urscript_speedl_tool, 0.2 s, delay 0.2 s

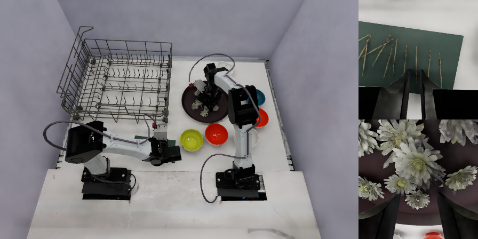R 207 954 591, -6 100 3, 54 0 84, 58. L -71 941 334, -2 74 67, 100 2 1, 14. Camera 976, 2 88 47, 100 -2 0

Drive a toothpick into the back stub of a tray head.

speedl(in_tool([0.000, 0.000, 0.000, 0.00, 0.00, 0.00]), a=5) # right
rq_move(91) # right
speedl(in_tool([-0.004, -0.001, 0.006, 0.00, 0.00, 0.00]), a=5) # left
rq_move(217) # left
